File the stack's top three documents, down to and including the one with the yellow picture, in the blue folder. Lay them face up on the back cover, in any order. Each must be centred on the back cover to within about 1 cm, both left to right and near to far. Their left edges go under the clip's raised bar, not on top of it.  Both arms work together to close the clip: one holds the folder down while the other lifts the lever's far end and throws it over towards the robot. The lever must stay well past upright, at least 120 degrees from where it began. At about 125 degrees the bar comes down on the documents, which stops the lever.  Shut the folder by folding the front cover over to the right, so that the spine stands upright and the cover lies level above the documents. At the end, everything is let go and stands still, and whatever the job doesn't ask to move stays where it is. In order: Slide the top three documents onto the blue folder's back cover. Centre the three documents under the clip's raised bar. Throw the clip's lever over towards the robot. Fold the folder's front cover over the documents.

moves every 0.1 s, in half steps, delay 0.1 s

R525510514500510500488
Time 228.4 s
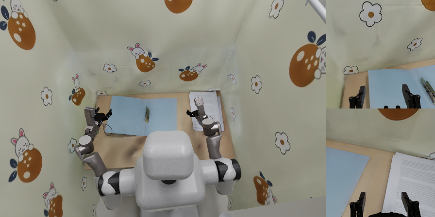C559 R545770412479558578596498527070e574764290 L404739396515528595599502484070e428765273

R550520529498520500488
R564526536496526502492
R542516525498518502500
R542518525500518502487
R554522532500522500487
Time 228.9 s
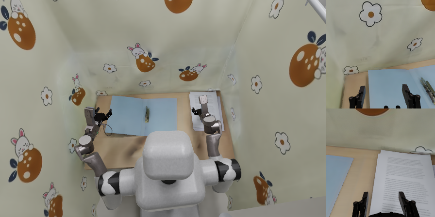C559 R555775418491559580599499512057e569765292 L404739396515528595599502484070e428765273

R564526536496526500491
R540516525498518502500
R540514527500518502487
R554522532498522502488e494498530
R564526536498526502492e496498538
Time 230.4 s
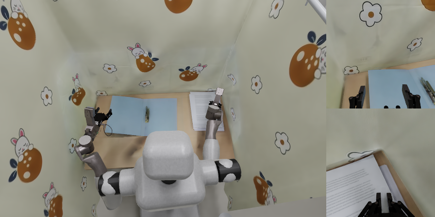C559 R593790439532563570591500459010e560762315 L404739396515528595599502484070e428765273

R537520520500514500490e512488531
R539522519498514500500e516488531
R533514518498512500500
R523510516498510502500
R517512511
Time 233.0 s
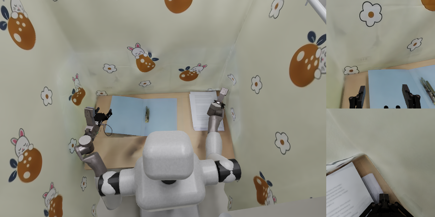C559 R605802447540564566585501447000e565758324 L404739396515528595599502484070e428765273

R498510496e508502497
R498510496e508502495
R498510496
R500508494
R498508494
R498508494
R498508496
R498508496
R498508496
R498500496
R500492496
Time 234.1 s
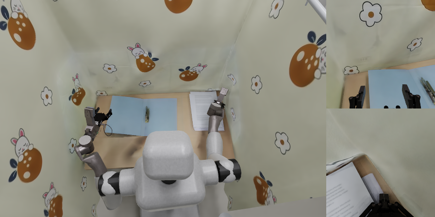C559 R605802447540564566585501447000e566758324 L404739396515528595599502484070e428765273

R490494495
R480496499
R470496504502492500500
R465496508502486500500
R478496507502488500500
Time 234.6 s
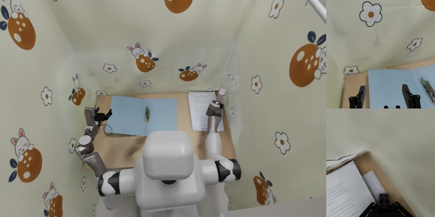C559 R601802446538565566586500450000e565759323 L404739396515528595599502484070e428765273

R482496505500490500500
R482496503500490500500
R478496503502490500500
R484496503502492500500
R484496503500492500500
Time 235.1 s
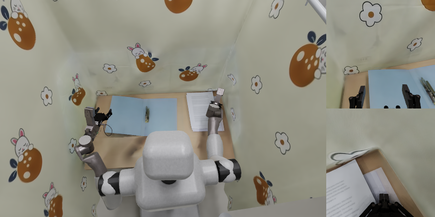C559 R597802446533564569590500457000e567760321 L404739396515528595599502484070e428765273

R482496503500492500500
R482496503502492500500
R488496501e512500495
R494496502
R496496502
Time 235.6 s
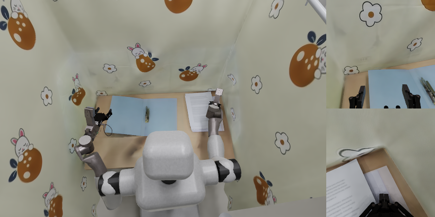C559 R595802446530564571592500461000e569760320 L404739396515528595599502484070e428765273

R496496504
R496496504
R496496502
R498496502
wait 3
R500498496502490504500
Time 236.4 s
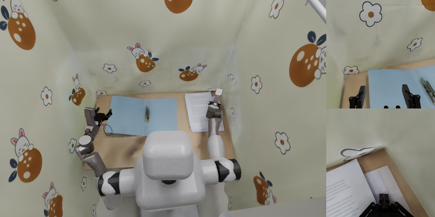C559 R594802446530564571592500461000e570760319 L404739396515528595599502484070e428765273

R501496488501480508500
R513496481501478508500
R515496481504478506500
R517496489502488502500
R516502495
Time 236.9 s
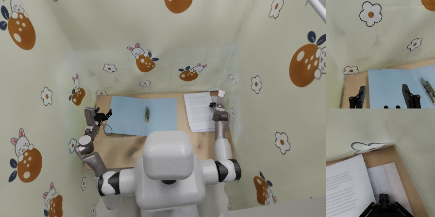C559 R593801444513565575597508477000e578760314 L404739396515528595599502484070e428765273

R508504501
R506504498
R506506496
R500502496500498498514
R496500494498496494510
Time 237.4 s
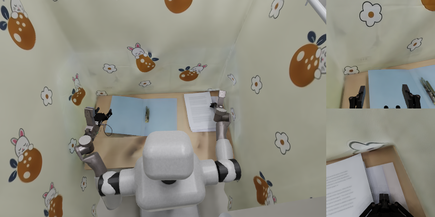C559 R594801443512564576597508479001e580760313 L404739396515528595599502484070e428765273

R498502494498496496508
R504504496
R504504496
R504504496
R504504496
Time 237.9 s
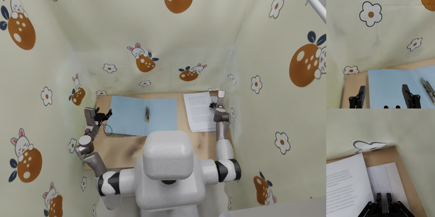C559 R593801443511564576598506481010e580760313 L404739396515528595599502484070e428765273

R506504496
R504504496
R504504498
R504502498
R504502498
R502502498
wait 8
R498502498500498498511
R492500497498494496511
R490500497498492496518
R488500497500494498513
R488500497500494498518
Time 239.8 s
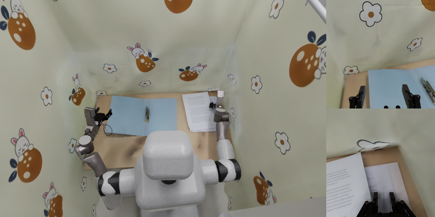C559 R592801443509564576599505484021e581759312 L404739396515528595599502484070e428765273

R488502497500492498513
R488502499498492498518
R488502499498492498513
R488502499500492498518
R488504497500492498513
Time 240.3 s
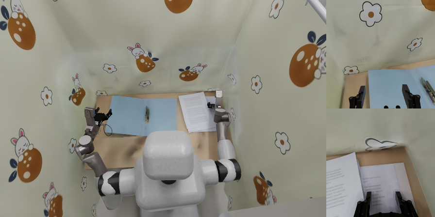C559 R588800443505564577599503490049e583759312 L404739396515528595599502484070e428765273

R488504497500494498518
R488504499500494500513
R492504499500494500508
R496504498
R498504500
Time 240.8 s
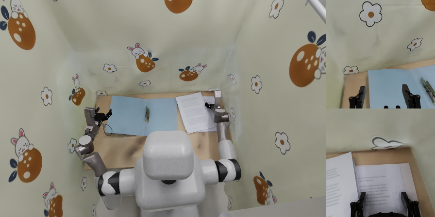C559 R586801443502564577600503495069e585758311 L404739396515528595599502484070e428765273

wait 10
R500492500
R504480500
R502480502
R500480506
R494484494504500502483
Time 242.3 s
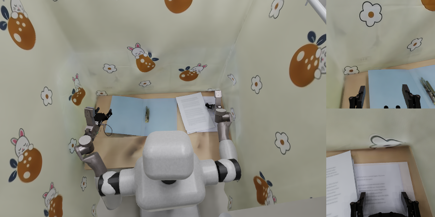C559 R587800441502565576600502496069e586758311 L404739396515528595599502484070e428765273

R495488482504500504483
R494492474504500504474
R490490473504500504483
R488488475504500504476
R488490475504500504484
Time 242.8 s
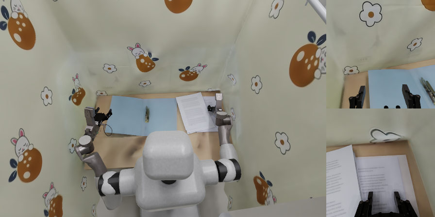C559 R587800435501565576600504495037e586759305 L404739396515528595599502484070e428765273

R486490475504500504476
R486492475502498504484
R483492479504498504480
R483492481504500504488
R487498491
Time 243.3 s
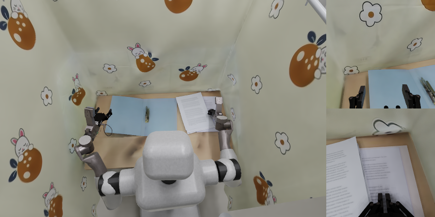C559 R585801428500565576600506495002e586760298 L404739396515528595599502484070e428765273

R492502503
R495500508
R494502506
R494502504
R492504501
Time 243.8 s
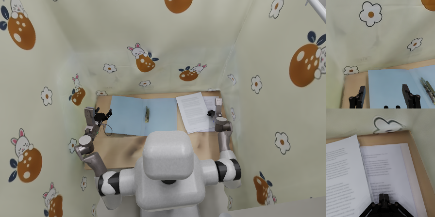C559 R584802427500564577600507495000e585761297 L404739396515528595599502484070e428765273

R490502499500498498514
R488498497500496496510
R486498497500496496518
R490500497500496496512
R490500497500496498518
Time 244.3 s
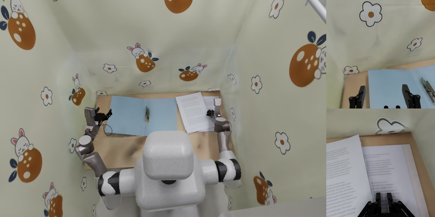C559 R583801427500564577600505496014e585761296 L404739396515528595599502484070e428765273

R492500497500496498513
R494502498500496498519
R494502498498496498514
R496502498498498498519
R496502500498498498513
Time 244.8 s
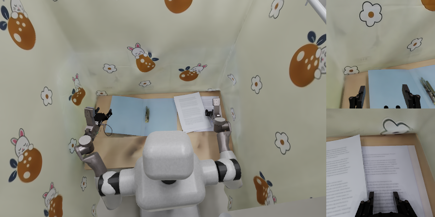C559 R581800427498564577600504500039e586760296 L404739396515528595599502484070e428765273

R496504500500498498518
R496504500500498498513
R496504500500496498518
R496504500498496498513
R498504500498498500508
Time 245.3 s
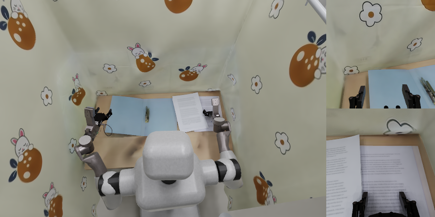C559 R579800427497564577600503502061e587760296 L404739396515528595599502484070e428765273

R498504502
hold
hold
hold
hold
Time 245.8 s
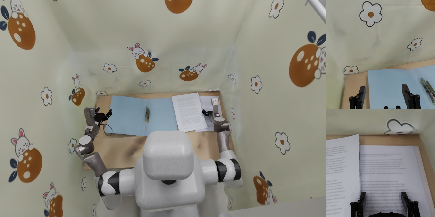C559 R579801427496564577600503502069e587760296 L404739396515528595599502484070e428765273

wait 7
R502492500
R506482500
R504480502
R500480506
R489484511506500502483
R485488517506500502483
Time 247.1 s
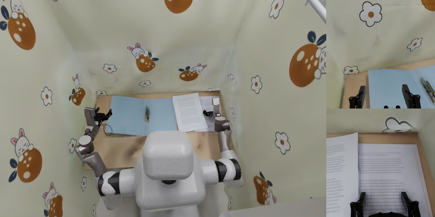C559 R581800426497566575600502502069e588760297 L404739396515528595599502484070e428765273

R479490521504500504474
R476488523504498504483
R476488525504498504476
R474488524504498504484
R470488524504500504477
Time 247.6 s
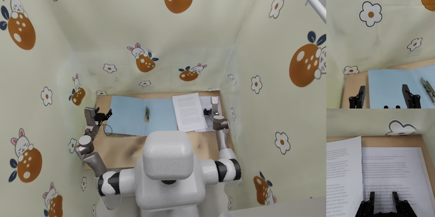C559 R577800429496565575600504502030e586760300 L404739396515528595599502484070e428765273

R470490524504500504484
R470492526504498504480
R472492528504498504487
R478496523
R487500515
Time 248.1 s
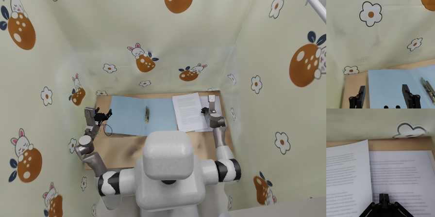C559 R572801433494565575600507502000e583761304 L404739396515528595599502484070e428765273

R491502509
R492504507
R492502503
R492504499
R488502497500498498514
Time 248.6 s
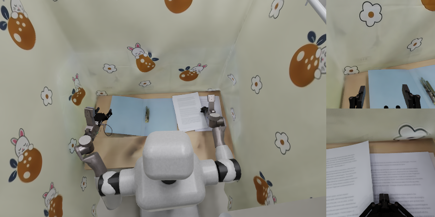C559 R572801435494564577600507502000e582761304 L404739396515528595599502484070e428765273

R484498495500496496510
R480498495500496496518
R482500495500496498512
R482500495500496498518
R484500495498496498513
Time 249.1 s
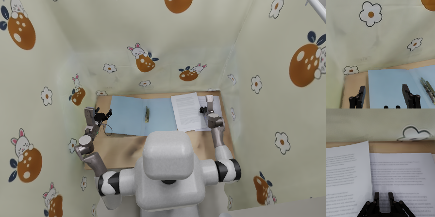C559 R570801434494564577600504504017e582761304 L404739396515528595599502484070e428765273

R484502495498496498518
R486502497500496498512
R486502497500496500518
R486502497500496500513
R486504497500496500518
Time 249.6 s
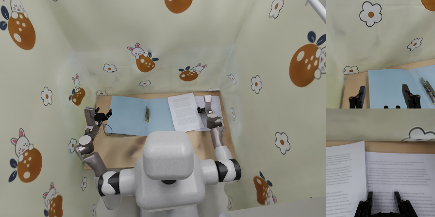C559 R567800434493564577600503507044e582761304 L404739396515528595599502484070e428765273

R488504497500498498513
R488504497498498498518
R490504497498498500513
R494504500500498500508
R496504500
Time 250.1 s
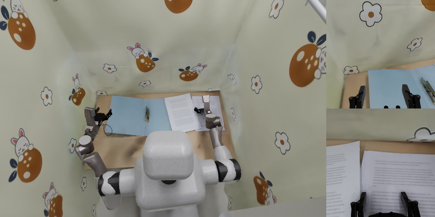C559 R564801433492564576600503509068e582761304 L404739396515528595599502484070e428765273

R498504500
R498504498
R498504498
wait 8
R500492500
R504482500
R504480502
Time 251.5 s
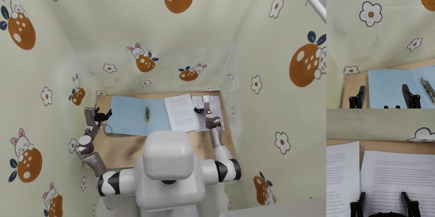C559 R565800433492564576600502509069e582761303 L404739396515528595599502484070e428765273

R500480506
R492484501504498502482
R488488495504496504482
R486490493502494504474
R486486493502494504484
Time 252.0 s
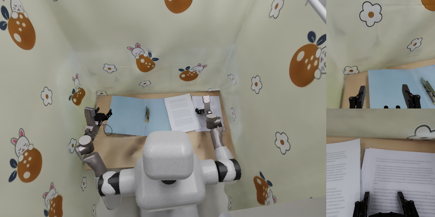C559 R564800431490565575599503510051e583761302 L404739396515528595599502484070e428765273

R482488493504496504476
R482488493504496504484
R480488493504496506476
R478488495504494506484
R476490496504494504480
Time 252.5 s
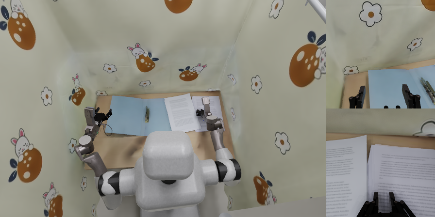C559 R561800428486566574599506514016e584761300 L404739396515528595599502484070e428765273

R476490498504496504488
R480496501
R484502505
R488504507
R490504505
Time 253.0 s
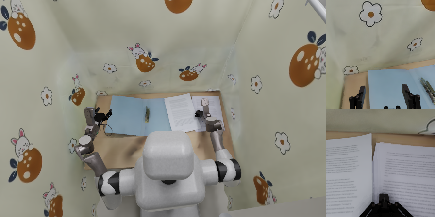C559 R559801427484565575599507515000e584761299 L404739396515528595599502484070e428765273

R492504501
R492504499
R486502495500498498514
R482500493500498496510
R479498491500496496518
